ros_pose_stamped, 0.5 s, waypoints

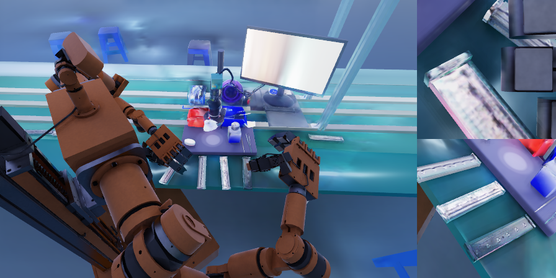R 408 -306 264, -46 54 -70, -78 12 61, 114, tips -129 -32 146, -226 -161 109, -204 -194 106, -176 -220 93. L 227 40 22, 28 19 -94, 78 -61 11, 23, tips -133 62 126, -140 111 121, -91 113 118, -69 138 108. Camera 9 -557 845, 40 56 -72, 82 -58 0
right_pose: {position: {x: 0.4075, y: -0.3064, z: 0.2636}, orientation: {x: 0.538, y: -0.749, z: -0.386, w: 0.031}}
right_gripper: {position: 0.1140}
right_thumb: {thumb_x: -0.1291, thumb_y: -0.0316, thumb_z: 0.1464}
right_index: {index_x: -0.2258, index_y: -0.1614, index_z: 0.1091}
right_middle: {middle_x: -0.2037, middle_y: -0.1942, middle_z: 0.1056}
right_ring: {ring_x: -0.1760, ring_y: -0.2203, ring_z: 0.0929}
left_pose: {position: {x: 0.2269, y: 0.0405, z: 0.0218}, orientation: {x: -0.881, y: -0.439, z: -0.172, w: 0.022}}
left_gripper: {position: 0.0228}
left_thumb: {thumb_x: -0.1329, thumb_y: 0.0624, thumb_z: 0.1264}
left_index: {index_x: -0.1397, index_y: 0.1106, index_z: 0.1210}
left_middle: {middle_x: -0.0912, middle_y: 0.1132, middle_z: 0.1184}
left_ring: {ring_x: -0.0688, ring_y: 0.1383, ring_z: 0.1078}

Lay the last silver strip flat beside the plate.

right_pose: {position: {x: 0.4076, y: -0.3066, z: 0.2638}, orientation: {x: 0.540, y: -0.749, z: -0.382, w: 0.031}}
right_thumb: {thumb_x: -0.1293, thumb_y: -0.0322, thumb_z: 0.1460}
right_index: {index_x: -0.2254, index_y: -0.1612, index_z: 0.1094}
right_middle: {middle_x: -0.2033, middle_y: -0.1940, middle_z: 0.1058}
right_ring: {ring_x: -0.1756, ring_y: -0.2200, ring_z: 0.0932}
left_pose: {position: {x: 0.2557, y: 0.0234, z: 0.0065}, orientation: {x: -0.791, y: -0.578, z: -0.194, w: 0.057}}
left_gripper: {position: 0.0222}
left_thumb: {thumb_x: -0.1325, thumb_y: 0.0625, thumb_z: 0.1264}
left_index: {index_x: -0.1396, index_y: 0.1106, index_z: 0.1211}
left_middle: {middle_x: -0.0909, middle_y: 0.1129, middle_z: 0.1182}
left_ring: {ring_x: -0.0695, ring_y: 0.1391, ring_z: 0.1080}
